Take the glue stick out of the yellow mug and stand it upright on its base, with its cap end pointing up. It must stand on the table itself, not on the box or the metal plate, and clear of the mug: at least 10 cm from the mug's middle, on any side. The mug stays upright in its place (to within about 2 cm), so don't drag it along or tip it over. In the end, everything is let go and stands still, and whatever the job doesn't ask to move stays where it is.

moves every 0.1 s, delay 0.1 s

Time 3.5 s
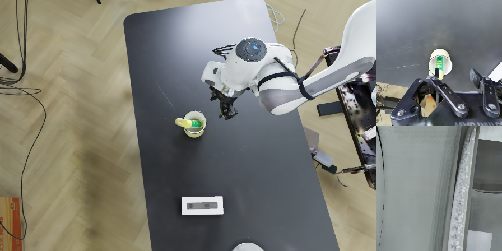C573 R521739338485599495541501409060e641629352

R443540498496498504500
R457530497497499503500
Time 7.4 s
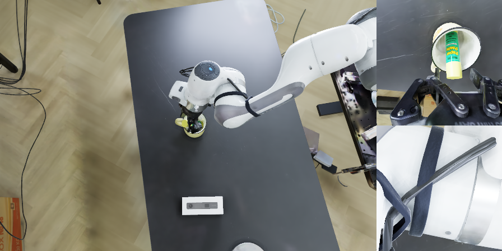C573 R496769333482597485540494408060e620666352

hold
R500500500501500500460
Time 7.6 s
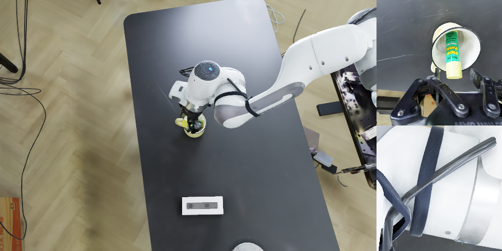C573 R496769333482597485539494408060e620666352

R500500500501500500460
R500500500501500500460
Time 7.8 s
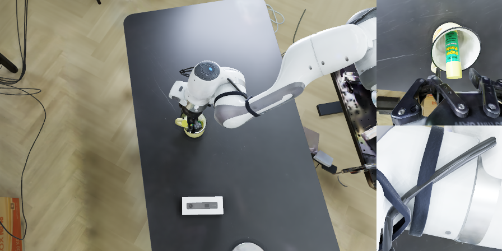C573 R496769333482597485539494408052e620666352

R500500500501499500460
R500500500501499500462
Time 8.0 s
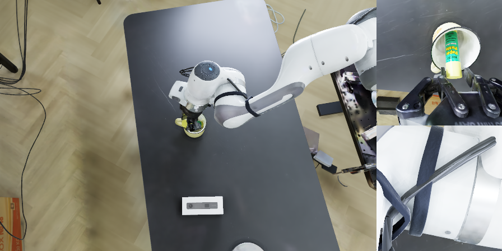C573 R496769333482597485539494408030e620666352

R500500501501499500471
R500500501501500500471
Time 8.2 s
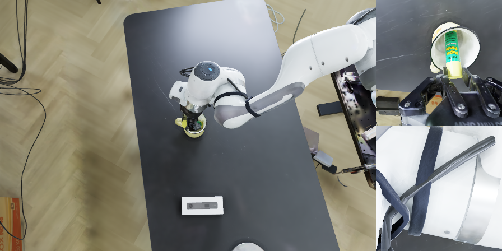C573 R496769332482597485539494408030e620666352

R500500502501500500471
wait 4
R499496502
R499492501
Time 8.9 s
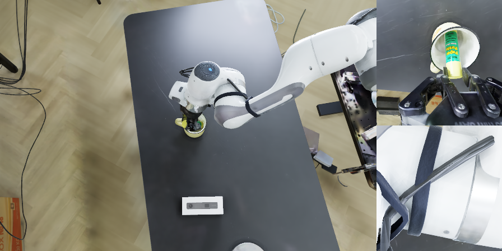C573 R496769333482597486540494408030e620666352

R498481500499499502490
R498471498498498503490
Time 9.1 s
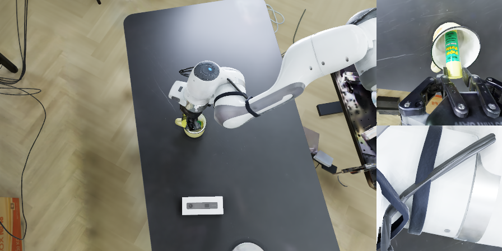C573 R495768333481597486540494408030e620666352

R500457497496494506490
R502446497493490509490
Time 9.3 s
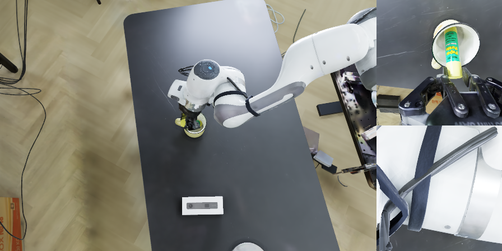C573 R494765333480597486540495409029e620665352

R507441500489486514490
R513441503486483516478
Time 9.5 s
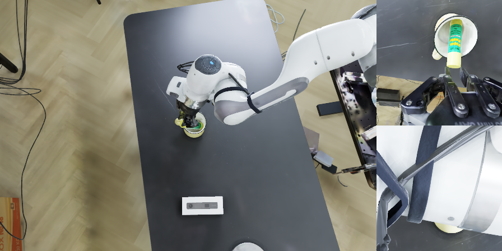C573 R492758332476596483544495410018e621661354

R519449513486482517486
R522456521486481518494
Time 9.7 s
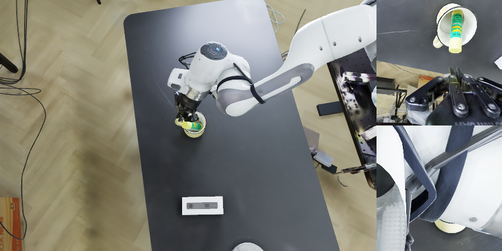C573 R490750333470592475551493414003e623655358

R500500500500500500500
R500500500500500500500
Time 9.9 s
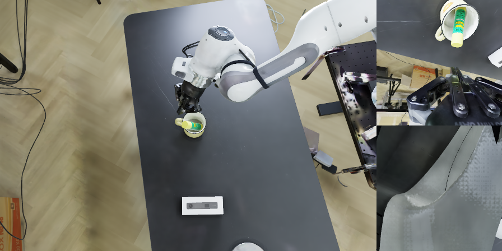C573 R491743339465587465558492419000e626650364

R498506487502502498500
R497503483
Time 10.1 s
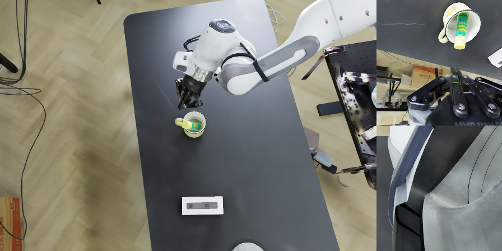C573 R491744339466588467557491419000e626650365

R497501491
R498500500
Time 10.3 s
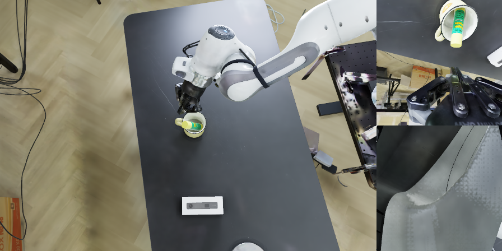C573 R491744336466588467557492419000e625651363

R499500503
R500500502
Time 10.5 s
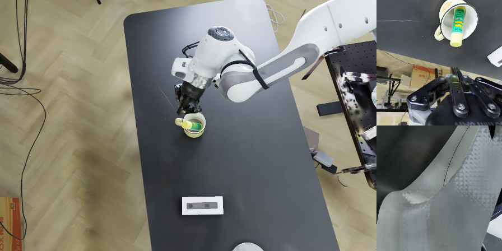C573 R490744336466588467557492418000e625651363

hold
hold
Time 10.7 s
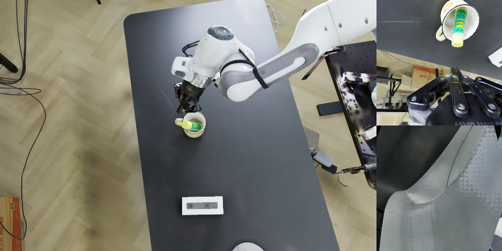C573 R490744336466588468557492418000e625651363

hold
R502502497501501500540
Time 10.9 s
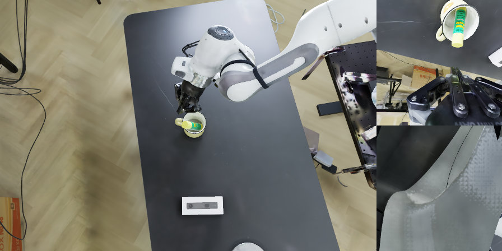C573 R490744336466588468557492418000e625651363

R503504497501503499540
R506510495503507497540
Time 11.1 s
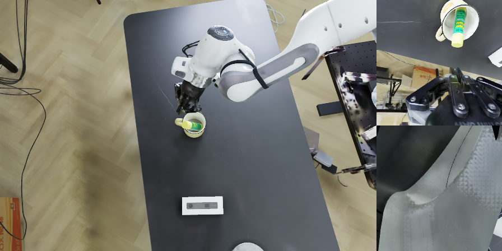C573 R490745336466588468556492418012e625651362

R509514494506511495540
R512520492508515493540
